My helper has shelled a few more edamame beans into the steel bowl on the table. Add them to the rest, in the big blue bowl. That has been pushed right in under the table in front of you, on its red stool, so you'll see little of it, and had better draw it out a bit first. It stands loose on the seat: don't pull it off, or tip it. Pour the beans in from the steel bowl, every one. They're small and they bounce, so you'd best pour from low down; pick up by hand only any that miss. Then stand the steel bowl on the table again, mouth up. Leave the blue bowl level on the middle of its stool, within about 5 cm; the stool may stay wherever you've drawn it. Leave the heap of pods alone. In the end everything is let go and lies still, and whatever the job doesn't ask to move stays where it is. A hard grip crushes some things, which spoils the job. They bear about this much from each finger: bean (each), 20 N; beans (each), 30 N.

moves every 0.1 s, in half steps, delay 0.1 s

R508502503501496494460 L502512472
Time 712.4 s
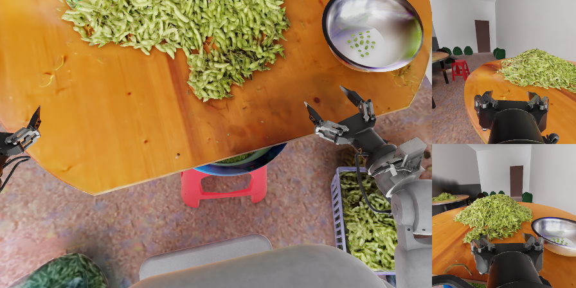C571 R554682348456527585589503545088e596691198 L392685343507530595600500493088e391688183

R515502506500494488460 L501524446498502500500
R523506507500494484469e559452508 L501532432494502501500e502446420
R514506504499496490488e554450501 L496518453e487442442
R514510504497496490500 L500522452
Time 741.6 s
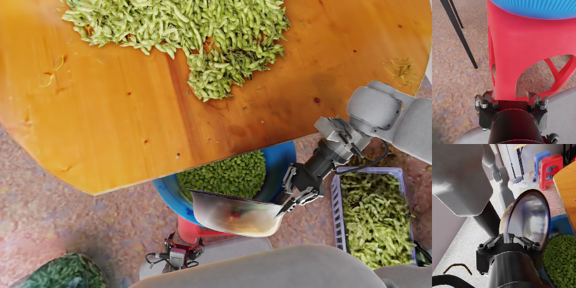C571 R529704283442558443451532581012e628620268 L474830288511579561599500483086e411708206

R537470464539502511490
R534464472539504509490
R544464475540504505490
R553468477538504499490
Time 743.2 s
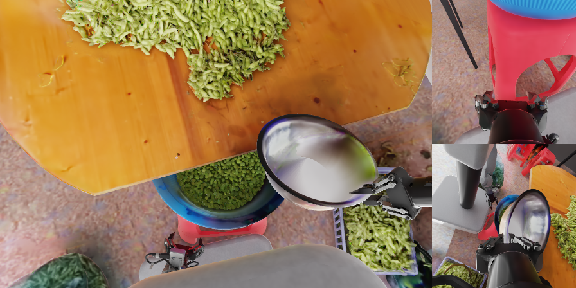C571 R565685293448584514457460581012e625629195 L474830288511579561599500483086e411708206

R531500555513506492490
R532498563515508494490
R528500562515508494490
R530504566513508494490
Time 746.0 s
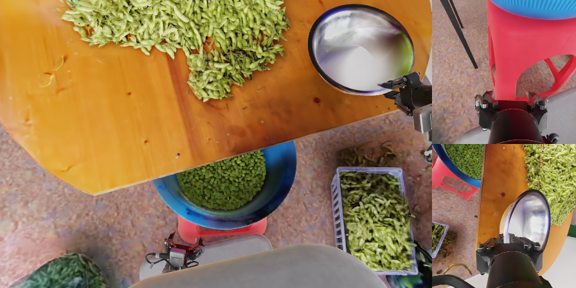C571 R594700361475578557467438571012e635628231 L474830288511579561599500483086e411708206

R505510509502502498490
R501508506
R497510504
R498514502
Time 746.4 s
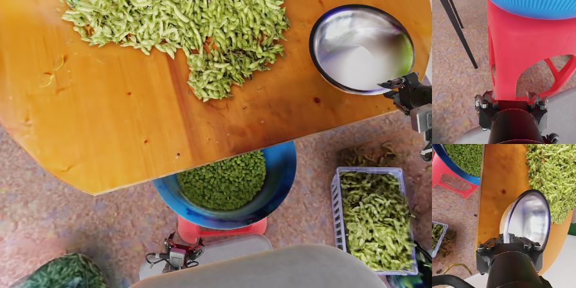C571 R595703363476578558467438571012e635628232 L474830288511579561599500483086e411708206

R498514502
R499508504
R499502504
R501500504
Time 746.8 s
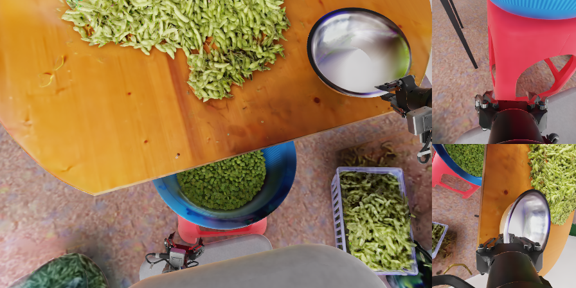C571 R595705362476578558467438571012e635628233 L474830288511579561599500483086e411708206

hold
hold
hold
hold
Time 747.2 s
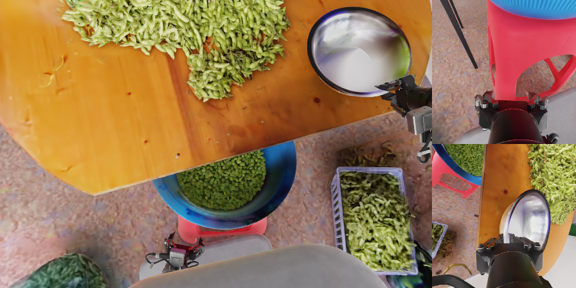C571 R595705363476578558467437571012e635628233 L474830288511579561599500483086e411708206

hold
R500500500500500500534
R500500500500500500534
R500500500500500500528
R500500500500500500509
hold
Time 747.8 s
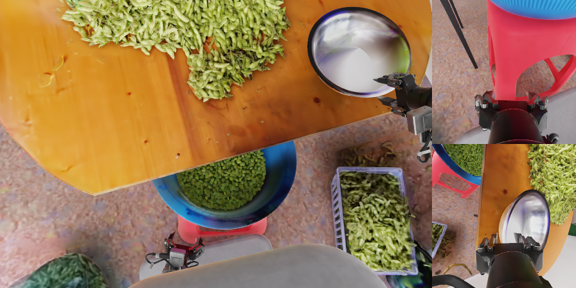C571 R595705363476578558467437571044e635628233 L474830288511579561599500483086e411708206

hold
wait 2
R509470477
R518442454
R521416444
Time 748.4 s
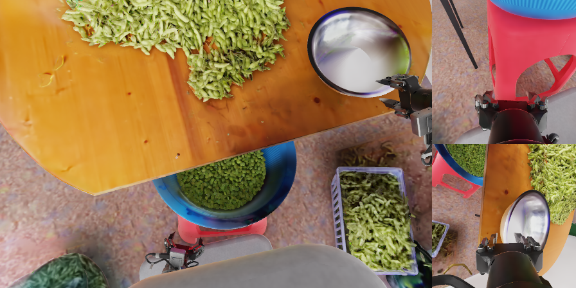C571 R597702360477578558467438571045e635628229 L474830288511579561599500483086e411708206

R518410440
R511442465
R499480490
R492500497
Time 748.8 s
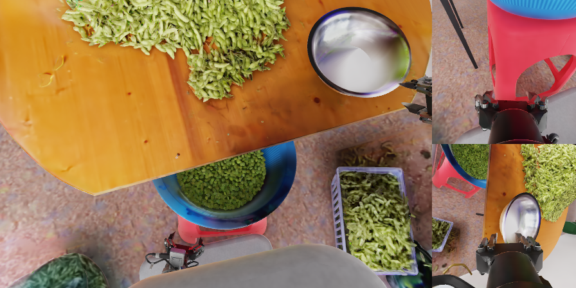C571 R601689351477578558467437571045e633630217 L474830288511579561599500483086e411708206

R496500499
hold
hold
hold
